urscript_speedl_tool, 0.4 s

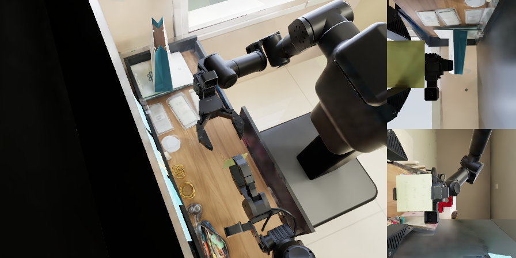R 109 807 316, 37 0 -93, -93 0 -37, 97. L 127 808 267, -36 3 93, 1 -100 4, 75. Camera 1027, 0 91 42, 100 0 0

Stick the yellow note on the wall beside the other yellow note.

speedl(in_tool([0.000, 0.000, 0.017, -0.01, -0.01, 0.00]), a=5) # right
rq_move(24) # right
speedl(in_tool([0.001, 0.005, 0.003, -0.05, 0.03, -0.04]), a=5) # left
rq_move(88) # left
